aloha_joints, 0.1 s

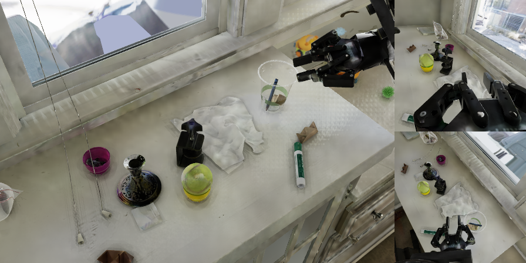R joints -5 6 -35 -117 67 83 44, 526 -99 193, 33 89 -32, 94 -30 15, 37. Camera -6 360 744, 62 -26 -74, -39 -92 0
[-0.089, 0.107, -0.608, -2.042, 1.171, 1.443, 0.765, 0.42]

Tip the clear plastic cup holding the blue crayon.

[-0.134, 0.192, -0.626, -2.027, 1.243, 1.409, 0.789, 0.42]
